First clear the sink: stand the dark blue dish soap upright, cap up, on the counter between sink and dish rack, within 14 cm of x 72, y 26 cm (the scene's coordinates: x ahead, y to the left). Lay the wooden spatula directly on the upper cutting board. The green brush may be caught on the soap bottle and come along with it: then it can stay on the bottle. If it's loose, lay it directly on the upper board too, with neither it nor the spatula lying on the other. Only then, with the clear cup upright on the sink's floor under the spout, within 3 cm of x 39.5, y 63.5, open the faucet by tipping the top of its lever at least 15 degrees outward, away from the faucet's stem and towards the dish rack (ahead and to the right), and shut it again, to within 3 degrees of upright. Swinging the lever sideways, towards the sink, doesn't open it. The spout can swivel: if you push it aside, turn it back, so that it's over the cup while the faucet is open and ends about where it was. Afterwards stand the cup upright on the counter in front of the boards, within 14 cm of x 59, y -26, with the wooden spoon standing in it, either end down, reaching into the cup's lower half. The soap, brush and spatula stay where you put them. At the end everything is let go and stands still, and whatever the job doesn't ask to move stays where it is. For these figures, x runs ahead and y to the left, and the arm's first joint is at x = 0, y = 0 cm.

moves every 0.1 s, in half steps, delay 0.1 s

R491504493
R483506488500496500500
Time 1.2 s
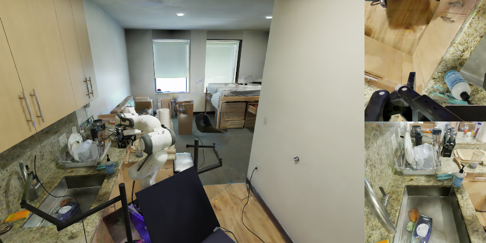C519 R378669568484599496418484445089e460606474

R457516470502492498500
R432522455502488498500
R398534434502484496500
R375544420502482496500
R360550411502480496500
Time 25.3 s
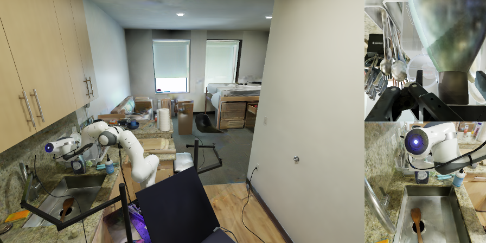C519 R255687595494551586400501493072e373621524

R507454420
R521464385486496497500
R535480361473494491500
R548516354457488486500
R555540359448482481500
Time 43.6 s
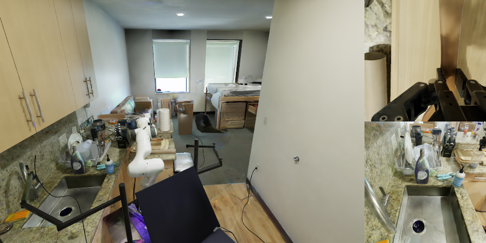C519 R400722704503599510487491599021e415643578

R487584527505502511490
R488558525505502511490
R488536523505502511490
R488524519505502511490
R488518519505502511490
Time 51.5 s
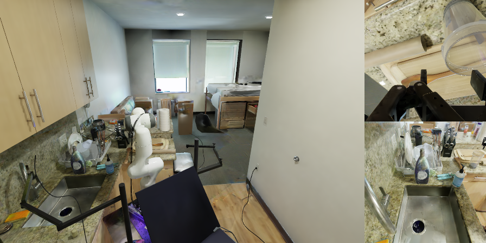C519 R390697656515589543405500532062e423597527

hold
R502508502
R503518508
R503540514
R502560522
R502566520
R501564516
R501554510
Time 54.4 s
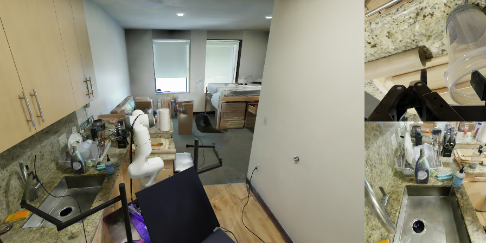C519 R390714659515589543405500532060e419601536

R500498498500500500460
R500498498500500500460
R500498498500500500462
R500498498500500500472
R500498498500500500482
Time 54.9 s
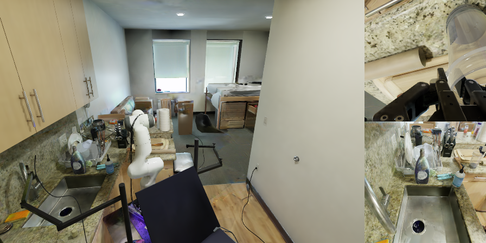C519 R390714659515589543405500532013e419601536

R500498498500500500492
R502498498500500500493
R502498500500500500493
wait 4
R500486500
R500472500
R499446490
R496424480
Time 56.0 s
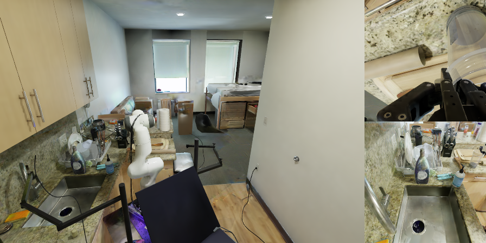C519 R390712659514589544405499532008e419600535

R497428472
R493438467
R493464471492498499493
R494486477492496499493
R495500486492496499493
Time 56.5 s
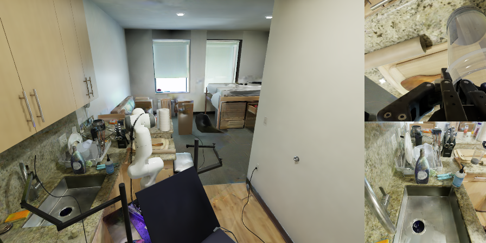C519 R390701657515588545406498533008e422598528

R495504489492496497493
R495504491492498499493
R493502493494498499493
R492500495
R496496500
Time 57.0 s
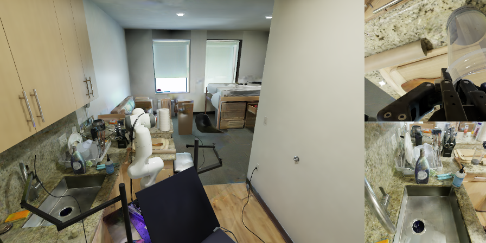C519 R390702655514589544405499533008e422597528

R500496502
R502494504
R501496506
R501498506
R501500506
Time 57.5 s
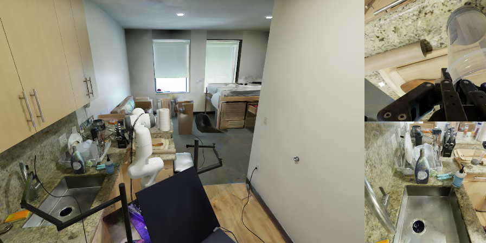C519 R389701654514589543405500532008e422597527

R502502504
R502502504
hold
hold
hold
hold
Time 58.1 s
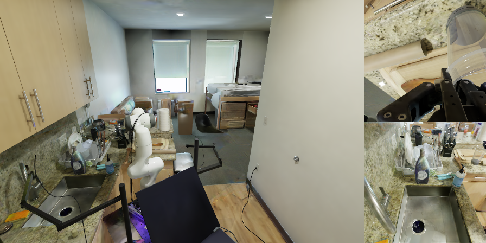C519 R389701655514589543405500532008e422597527

hold
hold
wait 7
R495500487500498500493
R492500477500494500493
R483498442500488500493
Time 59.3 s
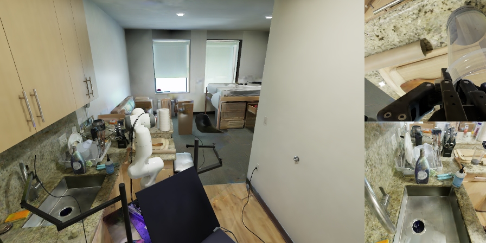C519 R389701655514589543405500532008e422597527

R476498409500482500493
R467496362500474500493
R460490328502466500493
R454488303504462502493
R455486291506460503493
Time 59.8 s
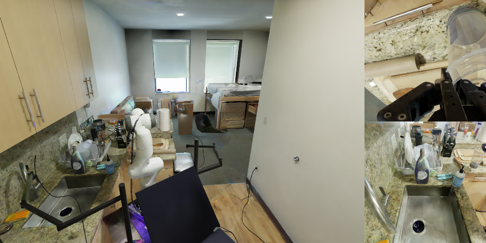C519 R382702640511590542402502521008e426595519

R458488287506458503493
R460490287506458505493
R459492289506458505493
R459494291503458506493
R451496295503458506493
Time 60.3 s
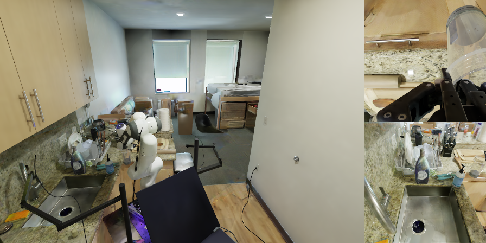C519 R371701607501590544400502497008e438595496

R445498296501460506493
R436500303500462504493
R429500311500462504493
R416502323500464502493
R407506333500466502493
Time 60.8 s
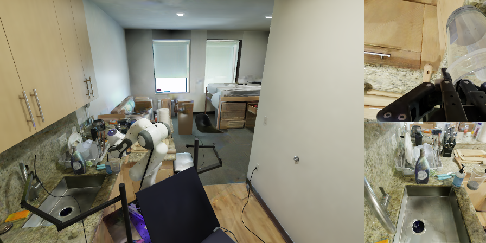C519 R356700573488589544404501472008e454600483

R396510346498468502493
R387512353498470502493
R374512362496472502493
R362512367496474504493
R352514368494474503493
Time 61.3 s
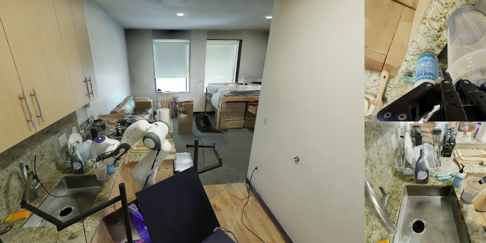C519 R337700546479588542413503450008e455600486

R346518367492472503493
R344522367492472501493
R341524369492472501493
R341536373494474501493
R341548379496476504493
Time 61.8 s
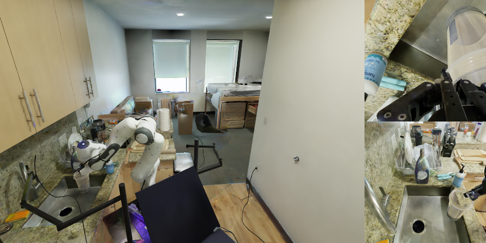C519 R309701520471589535426502432008e435596493

R342570387496480504493
R343586395496484504493
R344604405494486503493
R346616409492488501493
R349624416494492501493
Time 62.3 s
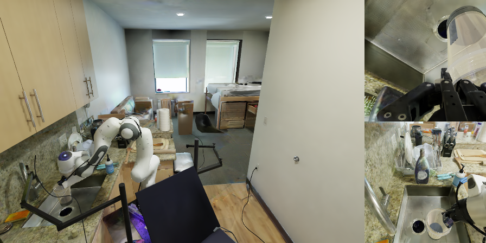C519 R287712502466589531436502423008e409598503

R355628416496492500493
R371632424
R386634435500496500493
R410632457
R428626473
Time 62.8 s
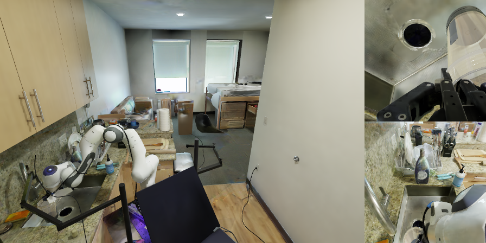C519 R266733489465590526441500420008e380612513

R447608485
R461588490504502504493
R471562491505502507493
R479542492505500507493
R485524491503500506493
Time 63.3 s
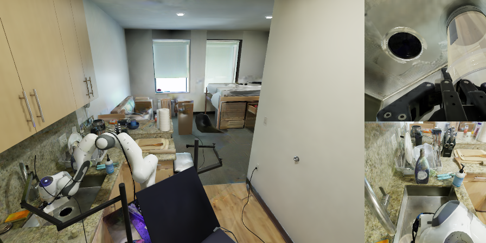C519 R258752487467591526440501420008e367626513

R491512491503500506493
R493504491503500506493
R497504492503500506493
R499506492503500506493
R499506492503500506493
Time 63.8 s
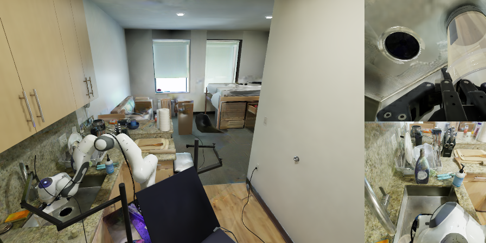C519 R256752487466591526440500420008e365628513

R501506490
R501504492
R502504496
R504504498
R506504501
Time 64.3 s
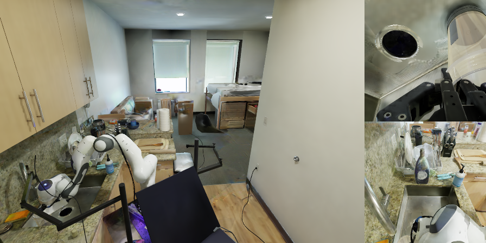C519 R256753486464589527440500420008e365628511

R506504501
R508504501
R508504501500500498540
R508504501500500498540
R508504501500500498540
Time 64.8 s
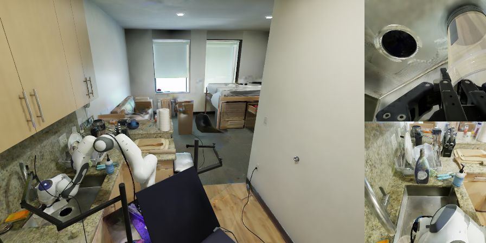C519 R256753486464589527440500420015e365628511

R506502501500500498540
R502498500500500500532
R500496502500500500523
R500496502500500500514
hold
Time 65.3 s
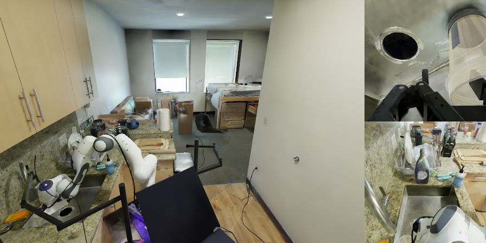C519 R257753486464589527440500420061e365628511

hold
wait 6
R502486500
R502474498
R506442497
R513416493
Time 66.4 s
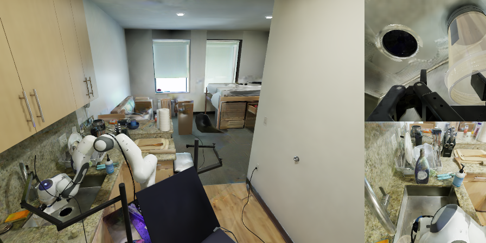C519 R256751486463589527440499420063e366626511

R521388508500492498500
R530370525504486500500
R535372574507470507500
R536380612509456513500
R523394639508444517500
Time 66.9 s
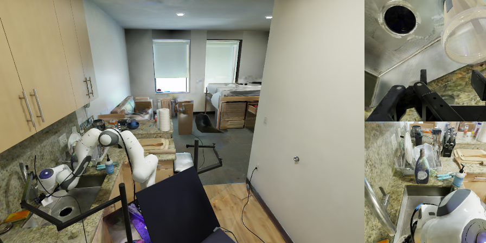C519 R254731490456587524446496416063e375617513

R510402654510438521500
R469412640512438521500
R433420620512440521500
R391430592512444521500
R357438571508448521500
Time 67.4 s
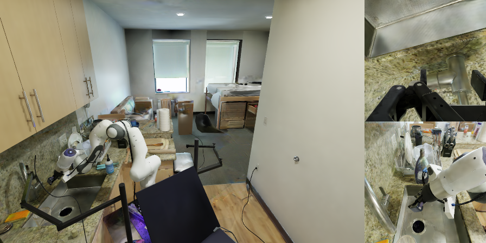C519 R251712518438578511479497402063e387610525

R332448559504450520500
R320456558500452520500
R331484551497462516495
R343508546495472512495
R369536526495484508500
